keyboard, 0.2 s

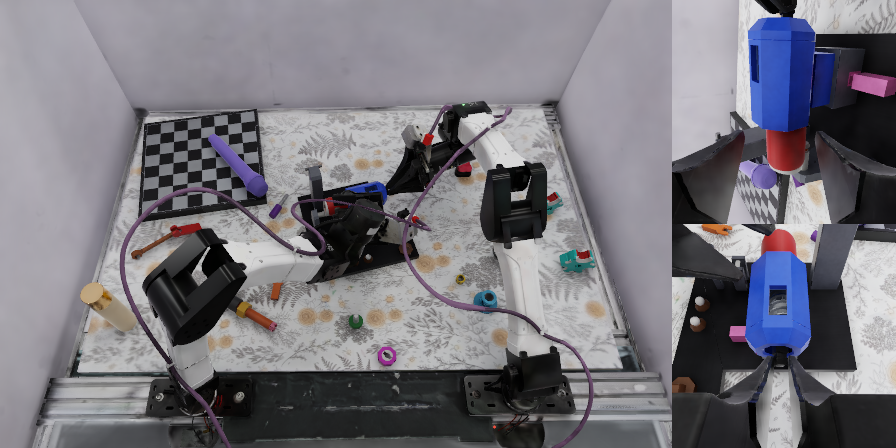R 106 855 608, -93 26 -24, -25 -1 97, 12. L 17 841 546, 27 48 83, 17 83 -53, 61. Camera 963, -2 86 51, 100 2 0

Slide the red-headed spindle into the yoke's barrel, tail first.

R> d1 w1 i3 j1 x12 L> x1
